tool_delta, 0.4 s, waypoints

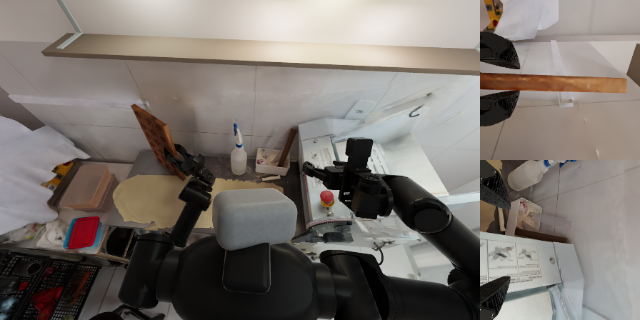R 282 552 378, -3 59 81, 100 1 3, 92. L -336 692 553, -77 -22 60, 60 7 80, 31. Camera 942, 0 82 57, 100 0 0

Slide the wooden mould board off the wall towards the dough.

L493504520500500500502
